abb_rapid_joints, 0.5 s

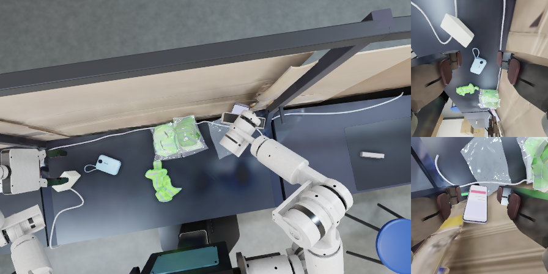R joints 38 99 -60 -79 -29 -50 63, 536 -288 128, 9 -3 -100, 35 94 1, 101. L joints -137 -57 103 -106 -69 133 -126, 466 493 184, -1 -21 -98, 99 -12 2, 102. Camera 398 -116 1446, 7 -2 -100, -17 -99 0
T_ROB_R: MoveAbsJ [37.6,99.2,-59.8,-78.9,-29.0,-50.3,62.5], vmax, fine, tool0;
T_ROB_R: g_MoveTo 101.0;
T_ROB_L: MoveAbsJ [-137.5,-57.0,103.0,-105.7,-68.8,132.9,-126.1], vmax, fine, tool0;
T_ROB_L: g_MoveTo 101.6;

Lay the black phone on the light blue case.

T_ROB_R: MoveAbsJ [38.2,100.1,-63.3,-77.7,-27.5,-48.4,65.4], vmax, fine, tool0;
T_ROB_R: g_MoveTo 100.6;
T_ROB_L: g_MoveTo 101.4;
